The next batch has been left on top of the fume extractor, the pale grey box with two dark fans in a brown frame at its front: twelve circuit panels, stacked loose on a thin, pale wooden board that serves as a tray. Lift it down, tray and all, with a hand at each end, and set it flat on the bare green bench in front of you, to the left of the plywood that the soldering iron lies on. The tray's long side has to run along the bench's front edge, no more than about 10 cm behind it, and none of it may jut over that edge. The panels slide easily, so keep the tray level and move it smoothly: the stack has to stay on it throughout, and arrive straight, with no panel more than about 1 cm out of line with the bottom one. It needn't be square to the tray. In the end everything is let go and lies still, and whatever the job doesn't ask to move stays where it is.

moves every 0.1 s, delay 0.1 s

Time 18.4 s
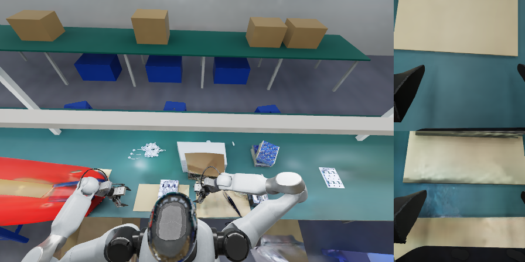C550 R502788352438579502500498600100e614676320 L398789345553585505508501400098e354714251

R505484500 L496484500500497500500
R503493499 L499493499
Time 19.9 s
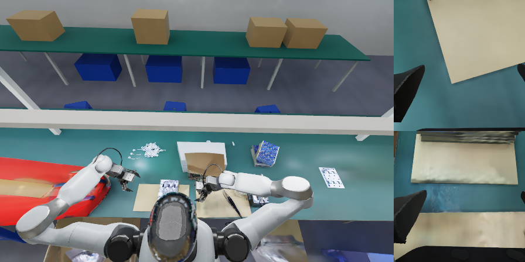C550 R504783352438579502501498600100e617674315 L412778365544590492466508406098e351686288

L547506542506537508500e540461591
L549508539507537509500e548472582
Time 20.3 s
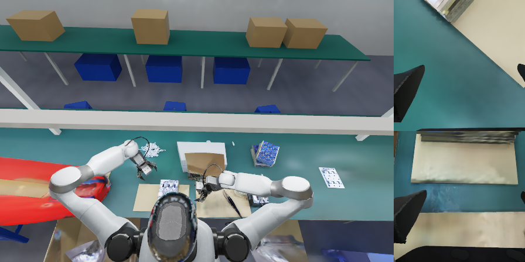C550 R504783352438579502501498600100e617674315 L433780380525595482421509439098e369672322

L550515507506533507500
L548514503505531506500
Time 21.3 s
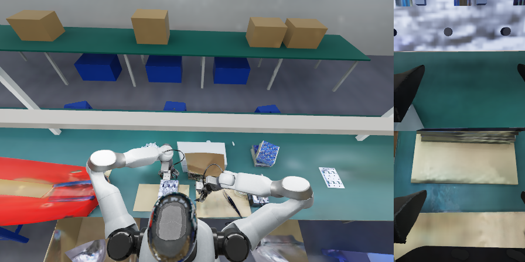C550 R504783352438579502501498600100e617674315 L461790377499599486400499503098e394673345

hold
hold
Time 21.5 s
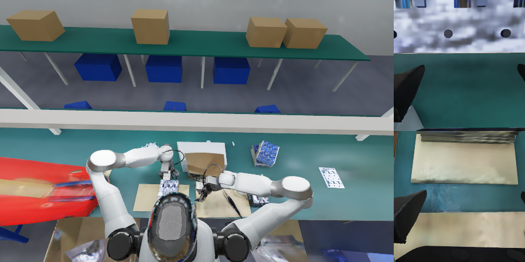C550 R504783352438579502501498600100e617674315 L461790377499599486400499503098e393673345

L503500498
L504500497
L506500494
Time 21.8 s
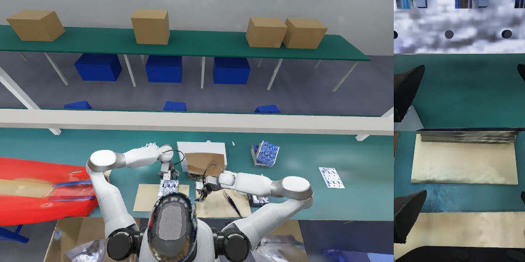C550 R504783352438579502501498600100e617674315 L461790377499599486400499503098e394673345

L506500492
L504500491
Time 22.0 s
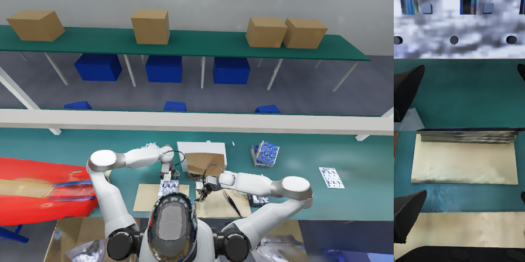C550 R504783352438579502501498600100e617674315 L462791375499599486400499503098e394673345

L502499491
L500498493
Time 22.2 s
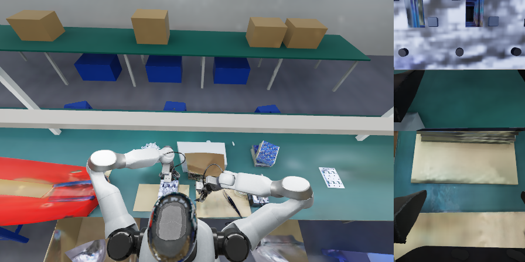C550 R504783352438579502501498600100e617674315 L463791373499599486400500503098e394673345

L499499494
L499500496
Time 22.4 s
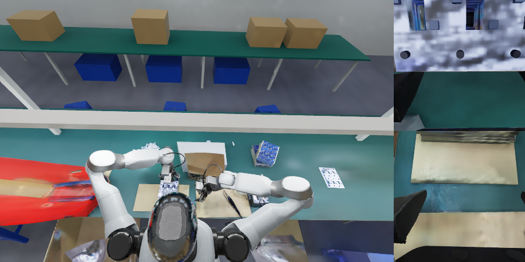C550 R504783352438579502501498600100e617674315 L463790372499599486400500503098e393673345

L499500496
L499500498
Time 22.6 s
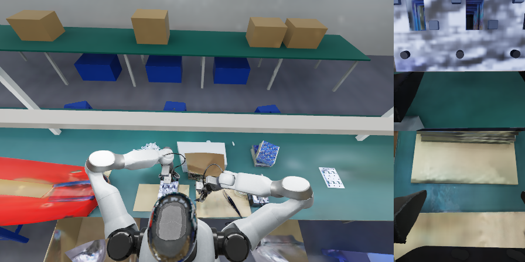C550 R504783352438579502501498600100e617674315 L463790372499599486400500503098e393673344

hold
L499499503
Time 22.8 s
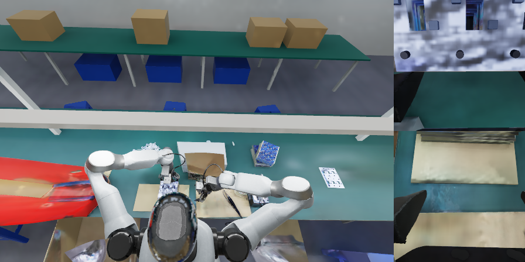C550 R504783352438579502501498600100e617674315 L463790371499599486400500503098e392673344

L499499507e499504501
L499490513e500501500
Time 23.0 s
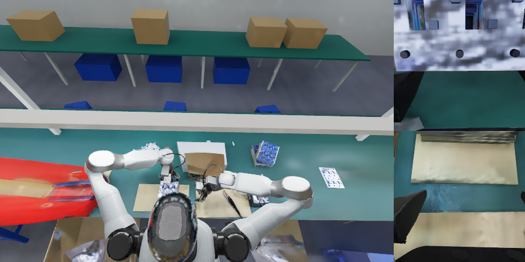C550 R504783352438579502501498600100e617674315 L463790371499599486400500503098e392673344

L499483516
L499474517
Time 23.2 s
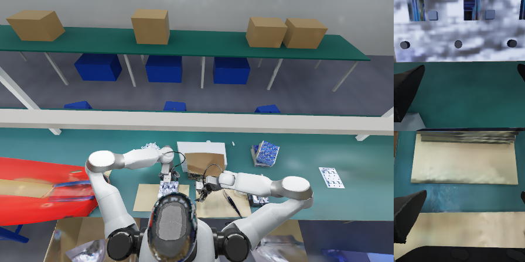C550 R504783352438579502501498600100e617674315 L463789373499599485400500503098e392674344

L500470514
L501474509
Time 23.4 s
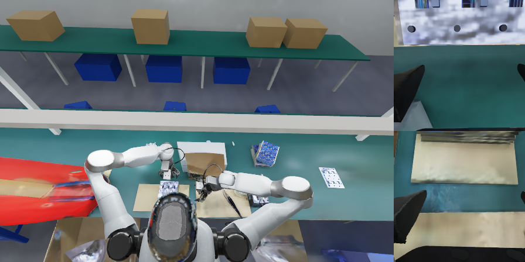C550 R504783352438579502501498600100e617674315 L462783376499599485400500503098e393671344

L500480505
L499490502
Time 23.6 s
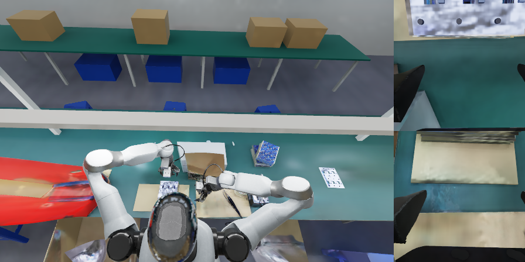C550 R504783352438579502501498600100e617674315 L463778378499599486400500503098e393668343

L500496502
hold
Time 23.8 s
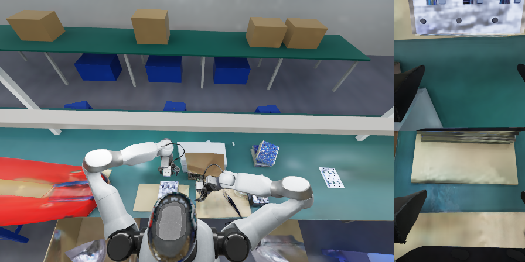C550 R504783352438579502501498600100e617674315 L463777378499599486400500503098e393667342

hold
hold
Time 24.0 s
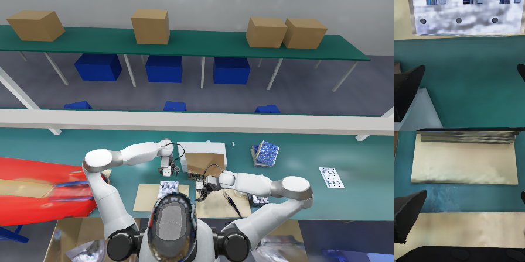C550 R504783352438579502501498600100e617674315 L463777378499599486400500503098e393667342

hold
hold
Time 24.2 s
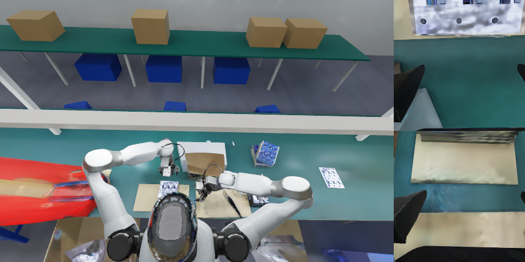C550 R504783352438579502501498600100e617674315 L463777378499599486400500503098e393667342

hold
hold
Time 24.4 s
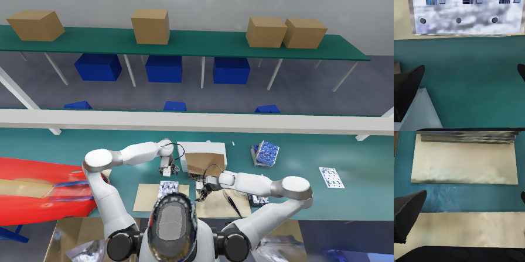C550 R504783352438579502501498600100e617674315 L463777378499599486400500503098e393667342

hold
hold
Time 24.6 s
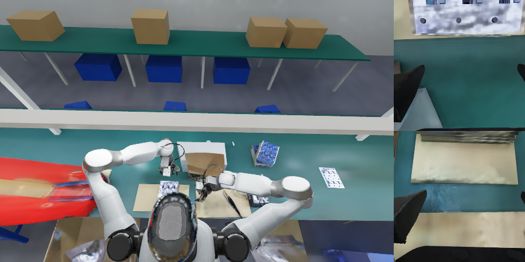C550 R504783352438579502501498600100e617674315 L463777378499599486400500503098e393667342

hold
hold
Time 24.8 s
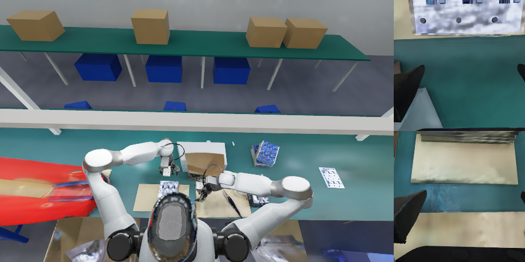C550 R504783352438579502501498600100e617674315 L463777378499599486400500503098e393667342

hold
hold
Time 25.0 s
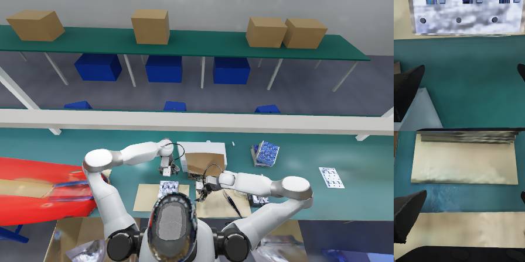C550 R504783352438579502501498600100e617674315 L463777378499599486400500503098e393667342

done
